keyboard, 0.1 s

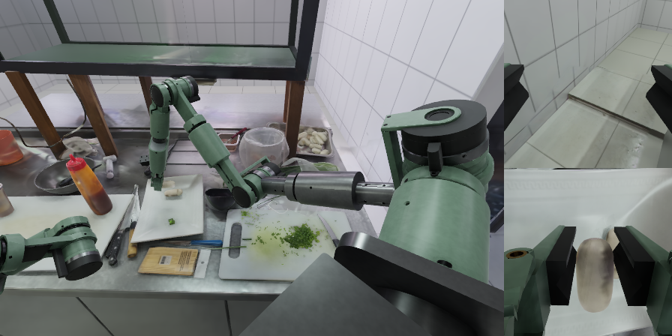R -310 513 604, -29 94 16, -9 -20 98, 25. L -626 455 139, -83 25 -49, -51 0 86, 74. Base. Head -41 37. Camera 631, 0 60 80, 100 1 0

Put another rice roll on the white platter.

R> d1 f34 x1
